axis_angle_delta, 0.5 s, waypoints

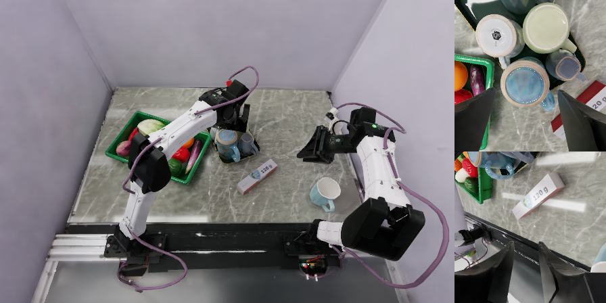R 255 -270 209, 41 57 -71, -3 -77 -64, 36. L 405 -18 171, 55 -12 -83, -21 -98 0, 88. Camera -124 9 863, 51 -2 -86, -1 -100 2

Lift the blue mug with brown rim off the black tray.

right position: 0.0 0.0 0.0; gripper: 3.6
left position: -0.3 0.4 -5.2; rotation: 0.48 -0.06 0.87 2.6; gripper: 8.8
